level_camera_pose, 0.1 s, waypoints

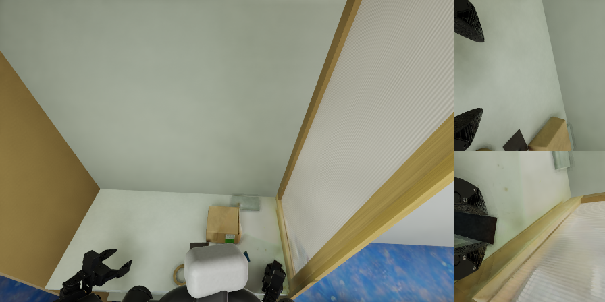R 293 1189 323, 38 54 75, 89 0 -45, 41. L -450 1046 333, 35 59 73, 90 0 -44, 92. Camera 1205, 2 71 70, 100 -3 0
R573797331538554575589500455041 L387762333535559573590500456092

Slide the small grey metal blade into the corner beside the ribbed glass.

R574798332539554575589500454019
